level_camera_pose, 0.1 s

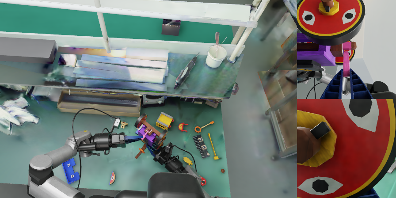R 23 1232 324, -74 -6 67, 54 54 65, 21. L -19 1017 289, 99 0 10, 0 -100 1, 12. Camera 1356, 2 89 45, 100 -2 0
R506808331426494567554554565021 L495754322599500510500400501012

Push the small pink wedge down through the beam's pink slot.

R506808331426494567553554565006 L497754324599500510500400500000
